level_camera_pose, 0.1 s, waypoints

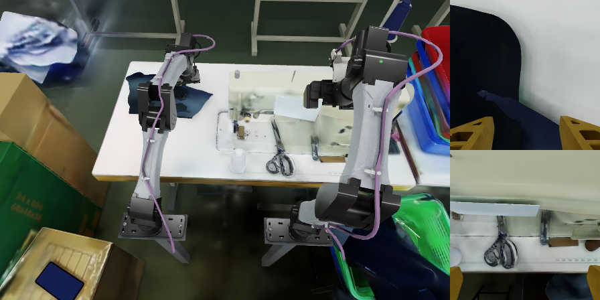R 278 531 460, 1 88 47, 100 0 -3, 93. L -162 790 795, -9 91 41, 98 2 19, 45. Camera 838, 0 86 50, 100 0 0
R570633365501588547600500497093 L460698449491591541598502519045

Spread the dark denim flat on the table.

L458698452491588547598500518045
